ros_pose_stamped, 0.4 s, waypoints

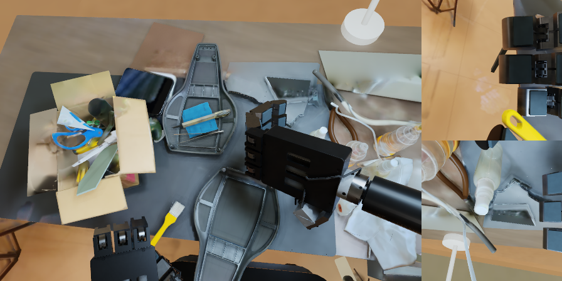R 551 -90 87, 60 -54 -59, -74 -66 -15, 70, tips -110 -57 137, -128 -135 137, -102 -153 137, -78 -173 129. L 333 225 18, 3 30 -95, 60 75 26, 7, tips -112 73 125, -98 98 118, -62 100 115, -40 118 107. Camera 387 39 613, 31 10 -95, 8 -99 -8
right_pose: {position: {x: 0.5514, y: -0.0897, z: 0.0872}, orientation: {x: 0.801, y: -0.395, z: 0.434, w: 0.122}}
right_gripper: {position: 0.0699}
right_thumb: {thumb_x: -0.1101, thumb_y: -0.0567, thumb_z: 0.1368}
right_index: {index_x: -0.1277, index_y: -0.1350, index_z: 0.1366}
right_middle: {middle_x: -0.1019, middle_y: -0.1533, middle_z: 0.1371}
right_ring: {ring_x: -0.0784, ring_y: -0.1733, ring_z: 0.1293}
left_pose: {position: {x: 0.3325, y: 0.2246, z: 0.0182}, orientation: {x: -0.317, y: -0.936, z: -0.150, w: 0.037}}
left_gripper: {position: 0.0069}
left_thumb: {thumb_x: -0.1123, thumb_y: 0.0727, thumb_z: 0.1246}
left_index: {index_x: -0.0978, index_y: 0.0975, index_z: 0.1182}
left_middle: {middle_x: -0.0619, middle_y: 0.1000, middle_z: 0.1153}
left_ring: {ring_x: -0.0399, ring_y: 0.1179, ring_z: 0.1074}

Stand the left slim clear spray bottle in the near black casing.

right_pose: {position: {x: 0.5512, y: -0.0911, z: 0.0851}, orientation: {x: 0.800, y: -0.396, z: 0.434, w: 0.121}}
right_gripper: {position: 0.0689}
right_thumb: {thumb_x: -0.1096, thumb_y: -0.0567, thumb_z: 0.1368}
right_index: {index_x: -0.1283, index_y: -0.1355, index_z: 0.1365}
right_middle: {middle_x: -0.1018, middle_y: -0.1531, middle_z: 0.1371}
right_ring: {ring_x: -0.0787, ring_y: -0.1736, ring_z: 0.1292}
left_pose: {position: {x: 0.3327, y: 0.2286, z: 0.0319}, orientation: {x: -0.322, y: -0.935, z: -0.147, w: 0.037}}
left_gripper: {position: 0.0061}
left_thumb: {thumb_x: -0.1122, thumb_y: 0.0721, thumb_z: 0.1252}
left_index: {index_x: -0.0974, index_y: 0.0972, index_z: 0.1191}
left_middle: {middle_x: -0.0621, middle_y: 0.1002, middle_z: 0.1155}
left_ring: {ring_x: -0.0400, ring_y: 0.1179, ring_z: 0.1074}
